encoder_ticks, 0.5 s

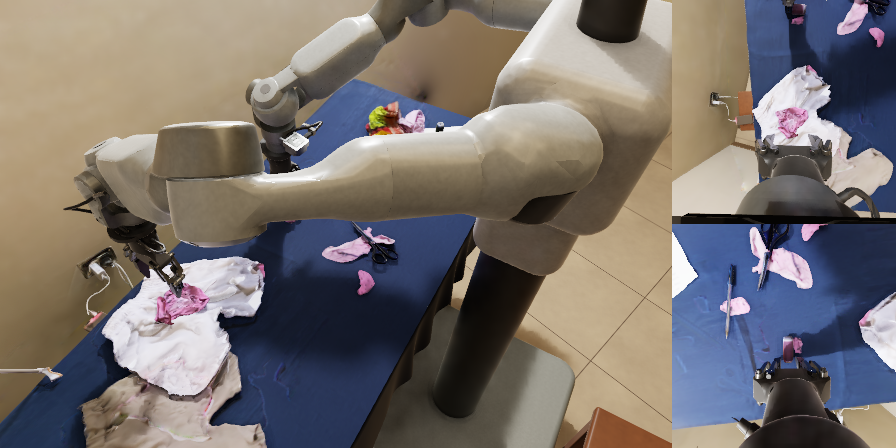R joints 18 82 -84 58 -10 26 -61, 533 16 13, 0 -1 -100, 12 99 -1, 35. L joints -41 -46 106 -68 -28 10 58, 542 391 123, 0 0 -100, -100 3 0, 82. Camera -29 694 935, 34 -56 -75, -85 -52 0
2250,2983,1088,2709,1939,2338,1351,35,1576,1529,3257,1273,1735,2164,2711,82

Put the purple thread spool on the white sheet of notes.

2251,2981,1089,2716,1942,2334,1346,0,1576,1529,3257,1273,1735,2164,2711,82
